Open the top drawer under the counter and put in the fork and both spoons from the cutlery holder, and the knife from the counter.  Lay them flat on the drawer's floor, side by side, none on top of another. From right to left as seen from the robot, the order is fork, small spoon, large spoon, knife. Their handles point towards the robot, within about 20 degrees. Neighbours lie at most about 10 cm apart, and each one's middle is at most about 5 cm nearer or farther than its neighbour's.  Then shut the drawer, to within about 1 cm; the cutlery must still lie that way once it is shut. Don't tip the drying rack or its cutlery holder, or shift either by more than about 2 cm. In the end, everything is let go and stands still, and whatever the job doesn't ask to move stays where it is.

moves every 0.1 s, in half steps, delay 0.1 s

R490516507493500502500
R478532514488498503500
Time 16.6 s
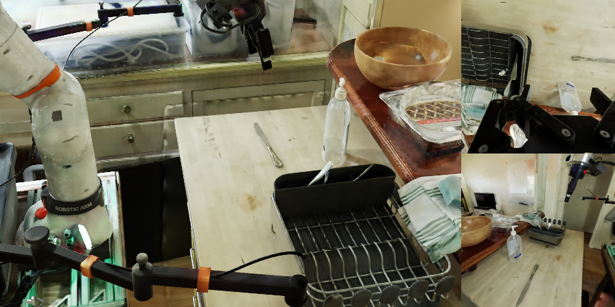C535 R513654549520598504470502595085e389579502

R456564530474496508500
R440588538463496510500
R423612548453494510493
R412626552447494511493
R408632552446492510488
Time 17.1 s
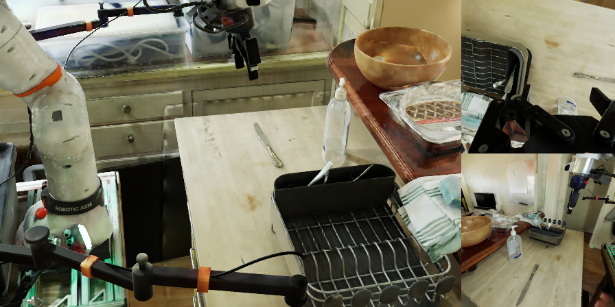C535 R504667556516598487466517592081e392578506

R408632552444492509495
R411632551446492506489
R414630551448492504494
R414632554449490502488
R416632555450490501494
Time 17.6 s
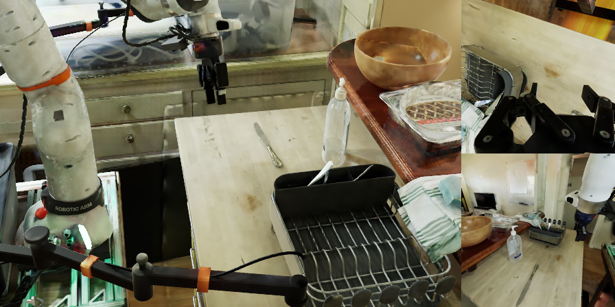C535 R485693566514589456459546579066e406578515

R418632562454490499488
R419634567455490497494
R419638570455488494488
R421644571454488491493
R421648571453488486488
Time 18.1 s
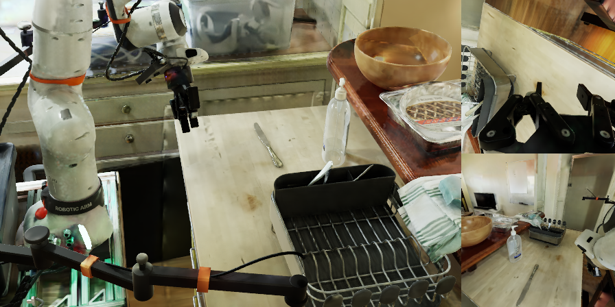C535 R467717574523572435455567558050e432587533

R425652569453488483494
R435650566454488479493
R440646565455488477500
R450642565457486474500
R459638567458484472500
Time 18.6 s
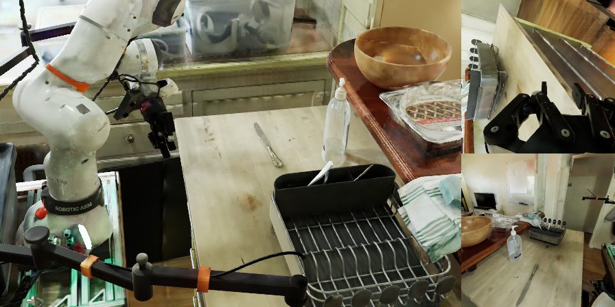C535 R451743583537550422457584533040e443616563

R472636569461482472500
R482636569461482472500
R497634569466482472500
R509634569467480474500
R515612561473482480500
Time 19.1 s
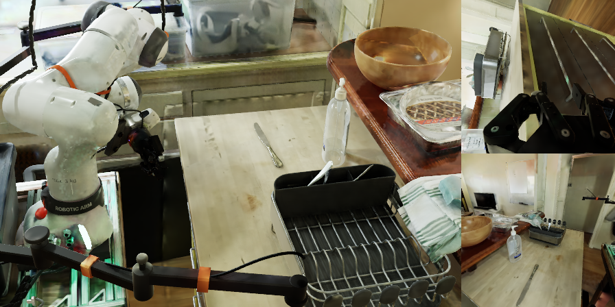C535 R445767593555526421468594509040e429652582

R517592552477486484500
R512554538484494488500
R510524530490498493500
R510504524495502496500
R510494520
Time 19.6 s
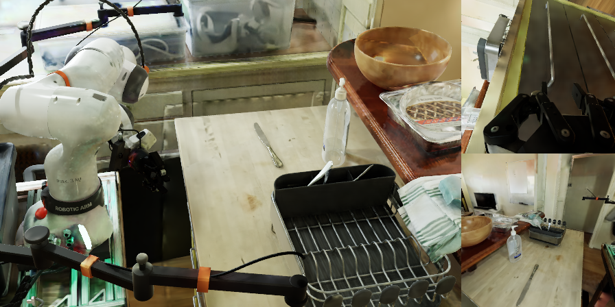C535 R446782598563514424475597497040e415677583

R510490517
R506490512
R504494508
R502498504
hold
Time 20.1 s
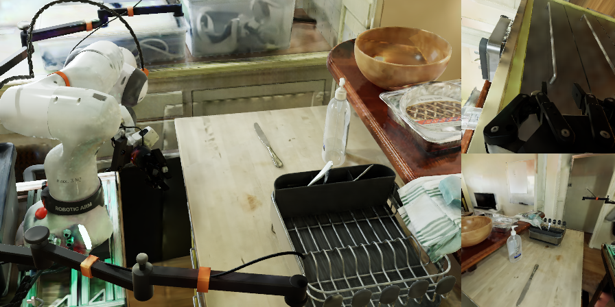C535 R447781600562513423475597497040e415679583

hold
hold
hold
hold
hold
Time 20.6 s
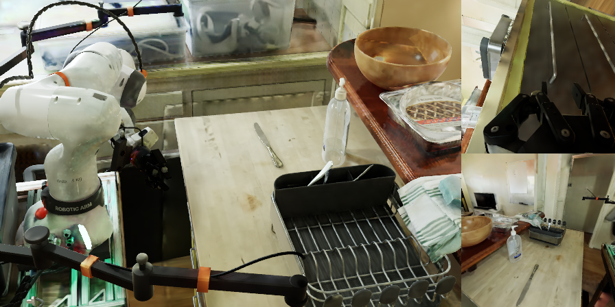C535 R447781600563512423476597496040e414681583

R516504485501500498500
R530510470
R546518450501500496500
R559528432
R565532421505500496500
R567532415505500496500e549458504
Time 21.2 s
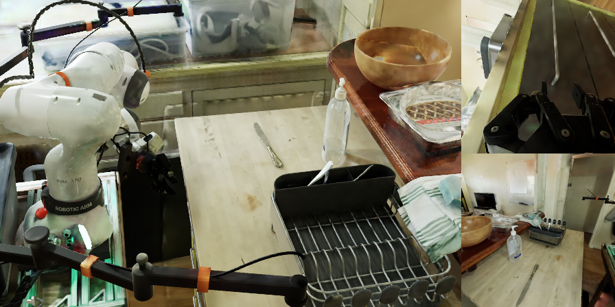C535 R454784595563509423479598494040e417681582

R558520421506500499500e544450505
R549508429
R532498439506502502500
R522494446508504503500
R511492458508504503500
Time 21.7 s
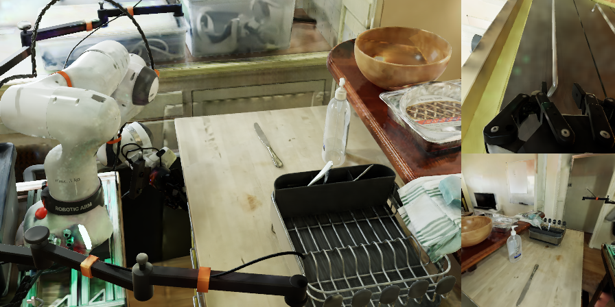C535 R465788584564507424481598493040e422679582

R502492470508504503500
R496494478508502503500
R494496481508502503500
R493498483508502503500
R495498484508502503500
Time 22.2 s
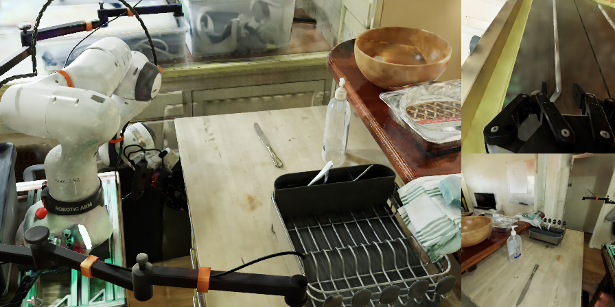C535 R466788582564508423481598494040e424676582

R496496482505502504461
R495496479500502503461
R494500478498502503462
R490504483498502503472
R490506490499502502482
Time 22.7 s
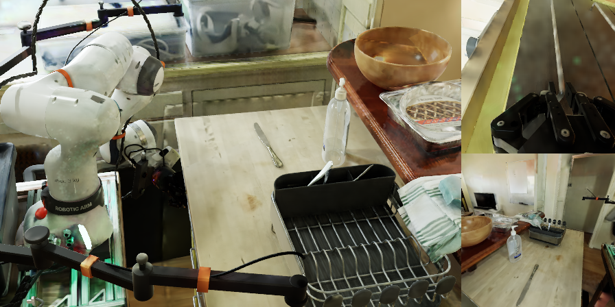C535 R467787581563511423480598497015e426672583

R491504496499502502489
R491504496497502500489
R491504496497502500489
R491504496
R491504496
R494504495
R494504495
R473504493
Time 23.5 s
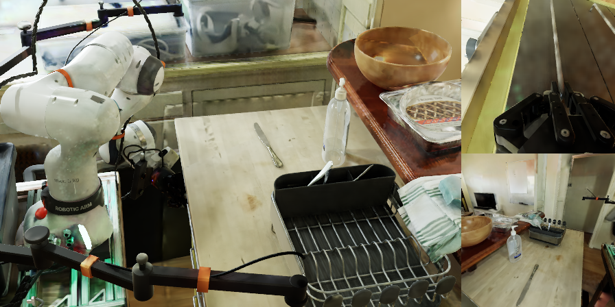C535 R466787580563511423480598497011e426672583

R451504489
R416504483
R386504476
R364504473e432494512
R354504473e422496512
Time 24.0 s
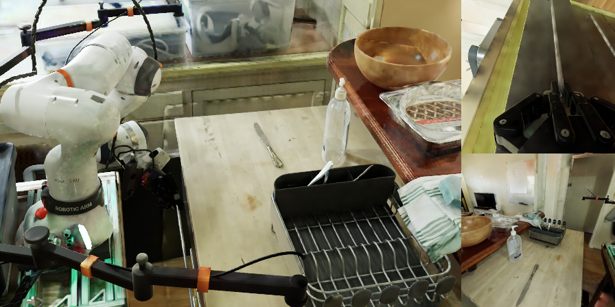C535 R456787578562510422480598497011e423672583

R352504472
R358504474
R376504477
R395504481
R425504485e446502500
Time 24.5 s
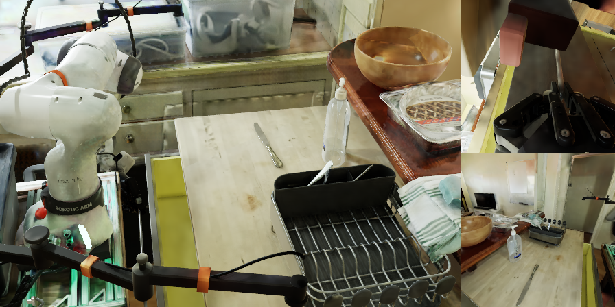C535 R428787574562510422479598496011e411672585

R448504490e451502499
R475504494
R476504495
R476504495
R476504495
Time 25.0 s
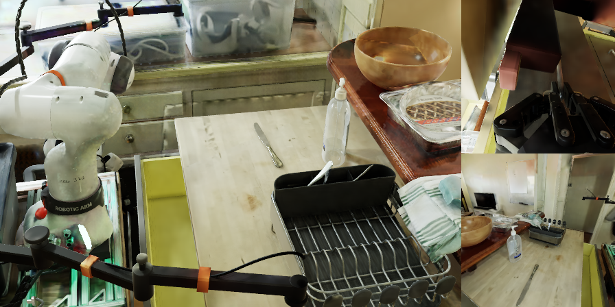C535 R422787572563510423480598496011e406673585

R476504495
R476504495
R476504495
R476504495
R476504495500502500532
R476504495500502500532
R478504496500502500531
R499504509504494498522
R513504517505494496513
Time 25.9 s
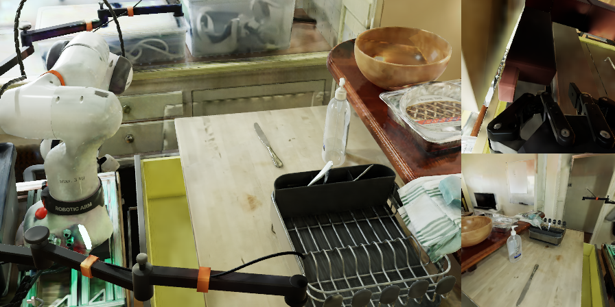C535 R417787570561510422478597495038e405673585

R517502515504496498500
R517500515
R517500515
R513500512
R510500510
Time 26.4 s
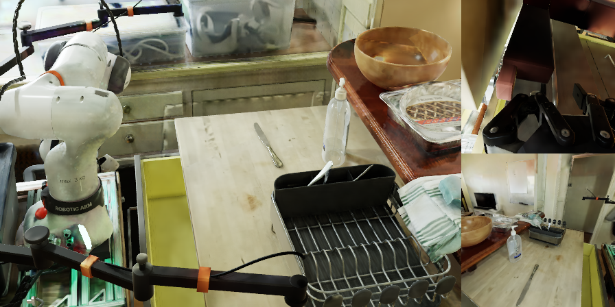C535 R418788571562510422479598496042e404673585

R507498508
R504498505
R502498504
R486496519
R470494538
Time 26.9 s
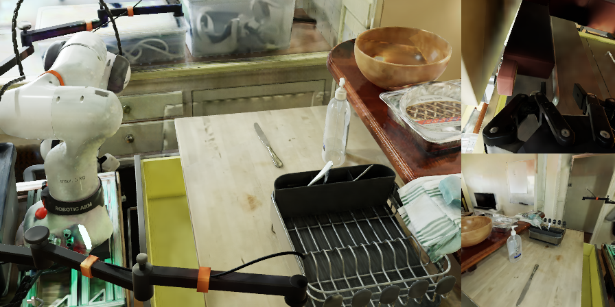C535 R419788572563511423480598497042e403673585

R456484564
R443476582
R447460583499500504500e451510492
R456450574500500510500e467484498
R485430561503496520500
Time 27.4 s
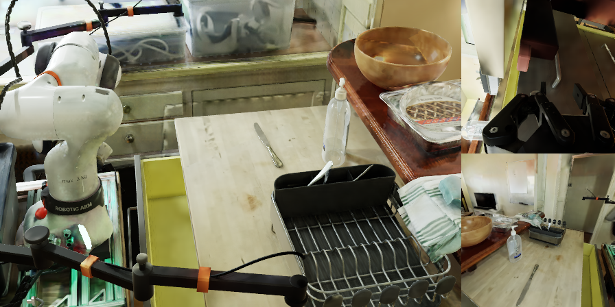C535 R413783586566514426478598499042e397671584

R510404554506492529500
R537386537512492538500
R557376520519488546500
R576374494523488554500
R590374471526488556500
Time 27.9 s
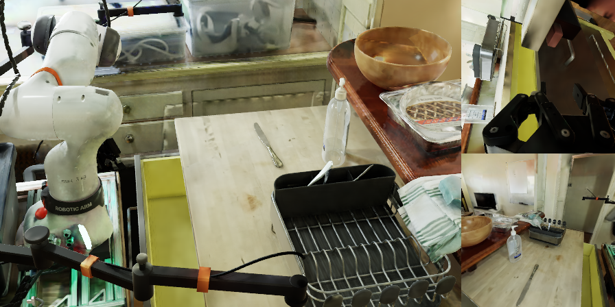C535 R414770599566532433460592505042e402651584

R607376454529488563500
R618380443533486566500
R635380437539484573500e616246300
R644380434545482577500
R645384433547480574500
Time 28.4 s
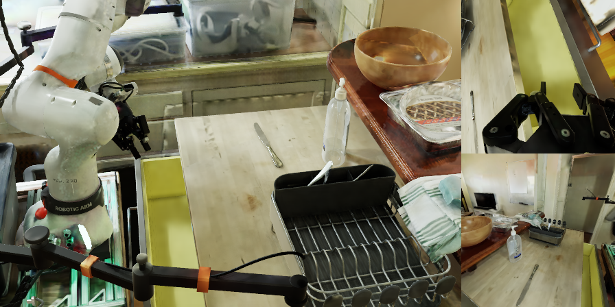C535 R433752601548570448425564517042e425611567

R638390432548482570500
R620406434545482557500
R606420443544482549500
R595436455542482538500
R590448464542484531500
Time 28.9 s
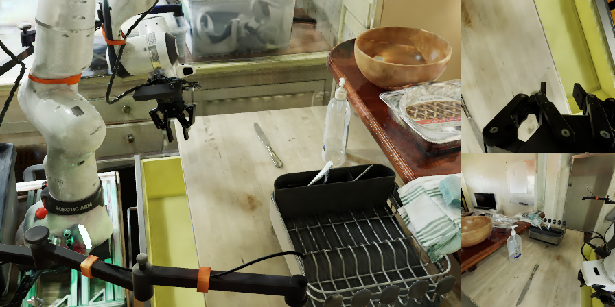C535 R460736595516596477404521520042e431586533

R596460471540482524500
R603468474539482518500
R621476479538478513500
R638484484537476510500
R653496490532472506500
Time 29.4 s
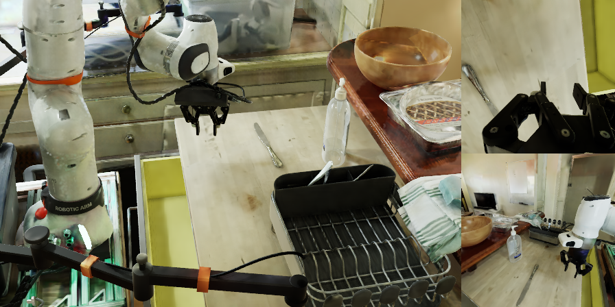C535 R481729591503600505401502510042e431582523

R665506504526470504500
R672524519521466505500
R676540529517464507500
R662558532512466511500
R652570529509468511500
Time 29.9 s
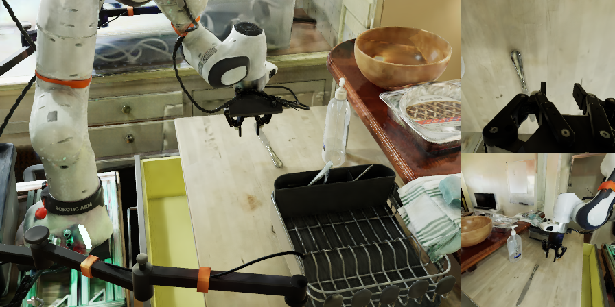C535 R511728589502598519401504490042e444588520

R618580524505476511500
R586582521503482510500
R550580516501490508500
R523574512501496508500
R511552508500498507500
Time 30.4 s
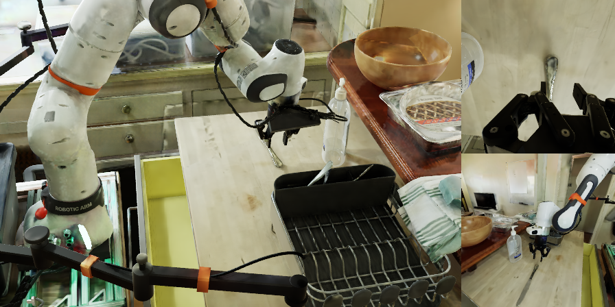C535 R529740592497598521403502476042e463600520

R508532506
R511518505
R510510503
R509508501
R504508501
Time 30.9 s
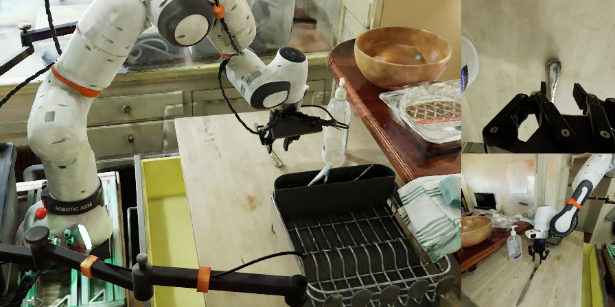C535 R530744593495598521403501475042e467604520

R503508500
R498506499
hold
hold
hold
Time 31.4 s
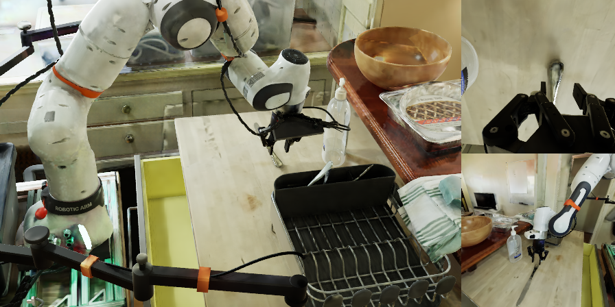C535 R530745593494598521403500475042e468606521

hold
hold
hold
hold
hold
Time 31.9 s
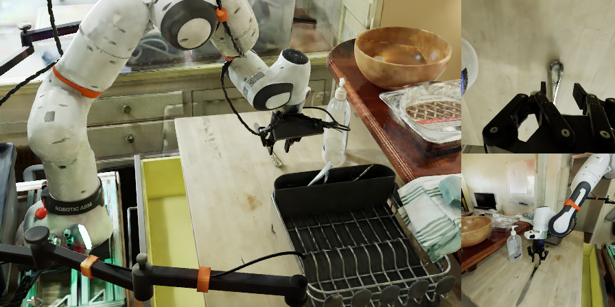C535 R530745593494598521403499476042e468606521

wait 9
R500516497
R501536496500498500500
R502550494
R504562495
R507560498
R512554504
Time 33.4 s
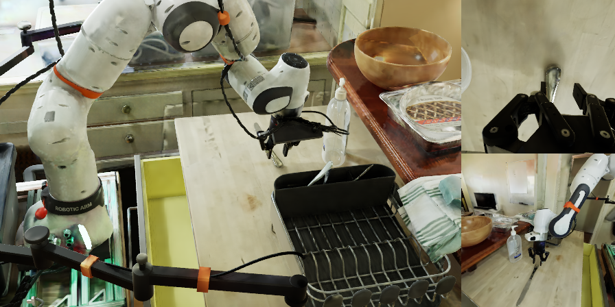C535 R529749591493598520403498474042e469607521

R514540508
R516528509
R517520510
R519518509
R519518509
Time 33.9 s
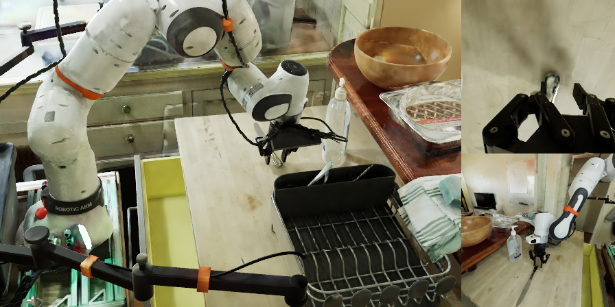C535 R529753591492598520403498474042e471610521

R517518510
R514518508
R510514507
R505508506501498498460
R502502504501498498460
